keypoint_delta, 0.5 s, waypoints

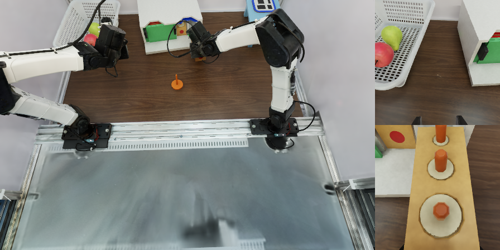R 55 688 692, -10 71 69, 99 -2 17, 52. L -296 575 600, -15 51 85, 99 2 16, 30. Camera 746, 0 92 39, 100 0 0

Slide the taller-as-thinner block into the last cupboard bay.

R500505514533500503452503491 L500500500504500501495500499
